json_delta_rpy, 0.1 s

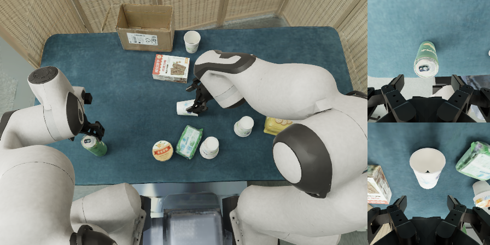R 423 -4 115, 0 61 -79, -100 1 1, 75. L 249 351 184, -22 1 -98, -2 -100 0, 85. Camera 17 15 1063, 31 0 -95, 0 -100 0

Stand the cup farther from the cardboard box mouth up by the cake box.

{"right": {"position": {"x": -1.1, "y": -0.5, "z": -7.0}, "grip": 0.74}}
